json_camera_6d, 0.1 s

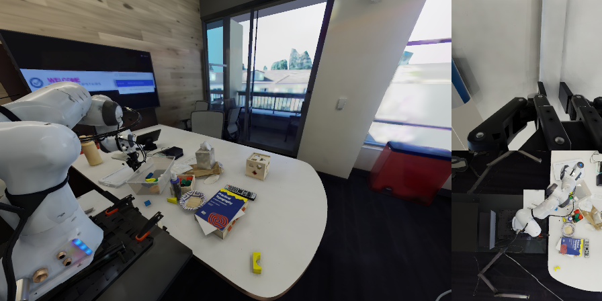R -684 160 1122, 4 92 40, -94 -9 32, 23. Camera 655, -1 -90 -44
{"arm": {"position": [-0.684, 0.160, 1.122], "rotation": [-0.333, 0.388, -0.859, -0.942, -0.095, 0.322], "gripper": 0.023}}

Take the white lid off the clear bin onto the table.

{"arm": {"position": [-0.695, 0.161, 1.142], "rotation": [-0.354, 0.410, -0.841, -0.935, -0.146, 0.323], "gripper": 0.008}}
